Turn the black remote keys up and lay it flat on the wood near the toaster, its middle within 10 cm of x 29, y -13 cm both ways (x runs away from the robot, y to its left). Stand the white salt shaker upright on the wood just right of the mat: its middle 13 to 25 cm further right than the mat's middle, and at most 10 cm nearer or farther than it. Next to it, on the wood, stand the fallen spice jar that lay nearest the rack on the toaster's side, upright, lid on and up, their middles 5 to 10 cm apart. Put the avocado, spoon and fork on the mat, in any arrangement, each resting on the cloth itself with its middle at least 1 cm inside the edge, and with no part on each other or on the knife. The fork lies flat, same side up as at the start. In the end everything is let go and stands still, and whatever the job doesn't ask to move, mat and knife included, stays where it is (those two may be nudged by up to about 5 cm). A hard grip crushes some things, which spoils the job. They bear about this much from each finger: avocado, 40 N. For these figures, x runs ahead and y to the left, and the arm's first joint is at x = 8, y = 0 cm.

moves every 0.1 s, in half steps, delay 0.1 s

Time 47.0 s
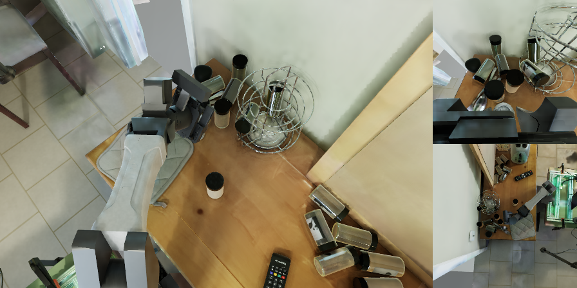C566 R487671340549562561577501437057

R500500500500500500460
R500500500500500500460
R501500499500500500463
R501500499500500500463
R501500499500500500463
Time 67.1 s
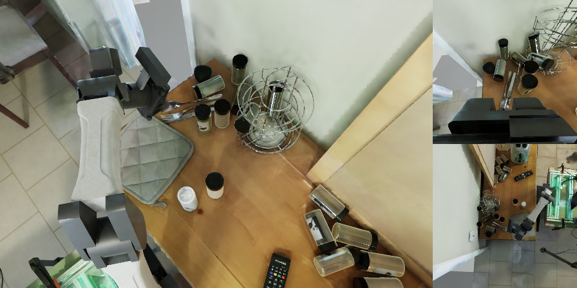C566 R466663349561561551559508420005

hold
R472504489499490501500
R446504480500480503500
R422506467500470503500
R405502467503464506500
R410500474506464506500
R420504473504464504500
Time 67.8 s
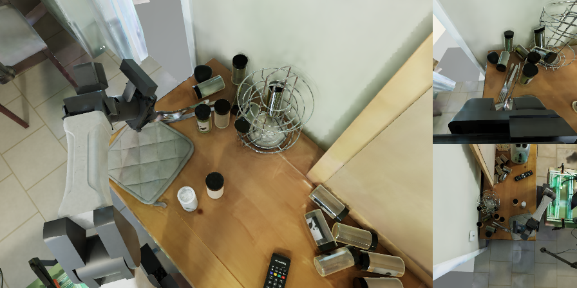C566 R458665343555562556567506426005

R425512467504464504500
R432514466503466503500
R429516460501464501500
R429516457501464501500
R435518457501466501500
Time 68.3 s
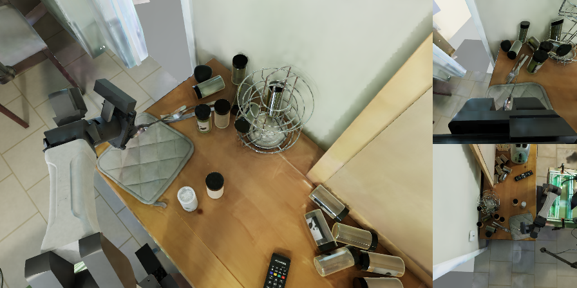C566 R445668332540562567582507444005

R434520456501464501500
R432520460503464500500
R435520463503466500500
R439522473504470501500
R449524483504476501500
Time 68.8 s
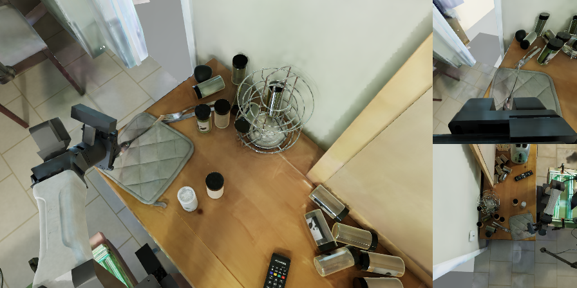C566 R435672321526562574592506462005

R459524490504480501500
R465520493504482501500
R472510497504486501500
R479508501503492503500
R483510506503494503500
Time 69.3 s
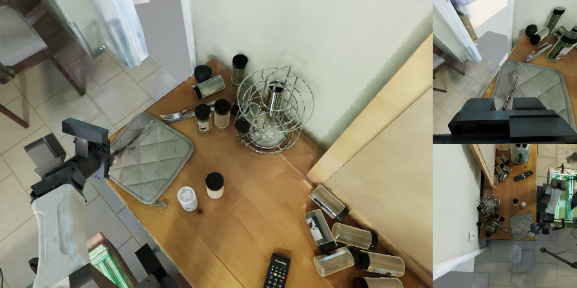C566 R430677318519561577595507471005

R487516504
R489520503
R487522501
R489524503
R489522503
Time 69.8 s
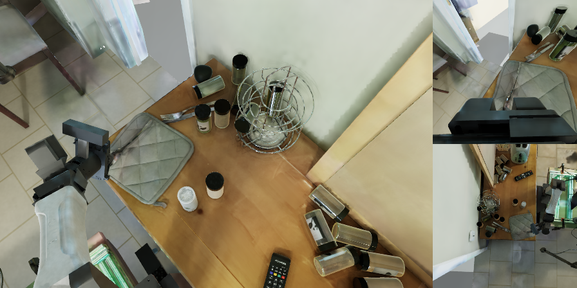C566 R430678318518560578595508472005

R489520500497496500540
R489516503497496500540
R490516501496496499537
R490518499496496499516
R490518499494496497500
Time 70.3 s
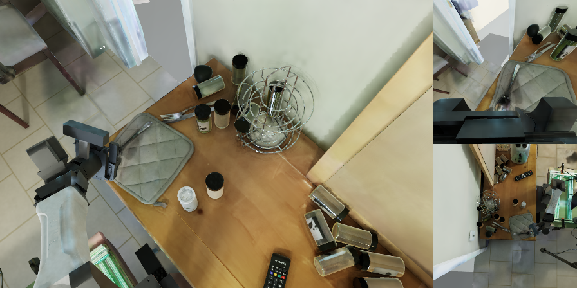C566 R430679319518559579595509472051

R490518499494496497500
R493518499494496497500
R496510499
hold
hold
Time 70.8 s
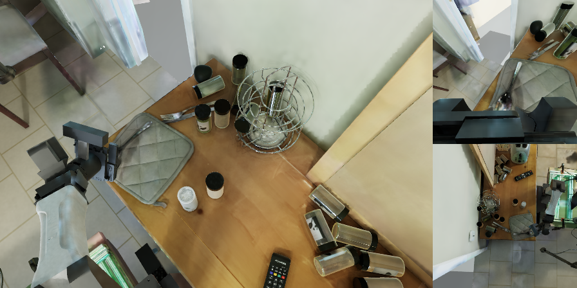C566 R429681318517561578596508473051

hold
R504470504500502500500
R508442509501506501500
R531434526501518501495
R555438541503530500495
R562462534499532499500
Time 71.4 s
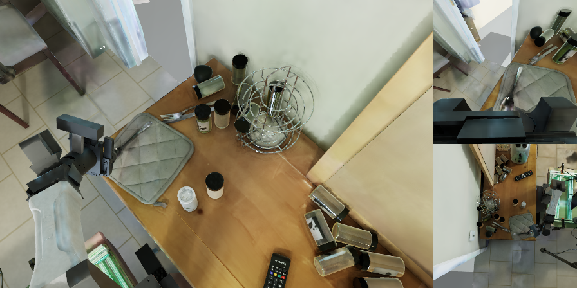C566 R428674321517560578596509472046

R579488537494538494496
R583502539493542493492
R571502531494536494500
R575494539499542496496
R578488541500546494493
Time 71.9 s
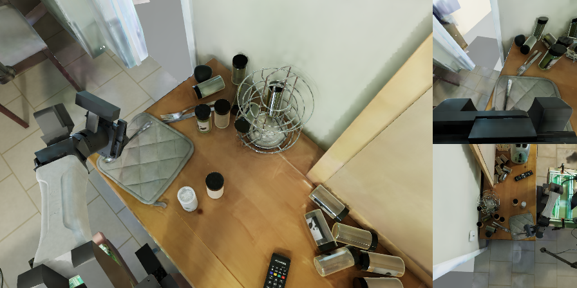C566 R437671330531561573589508456040

R563488536501538496500
R572492539501542493496
R579494537499546493493
R565494531499538493500
R576498529501540493500
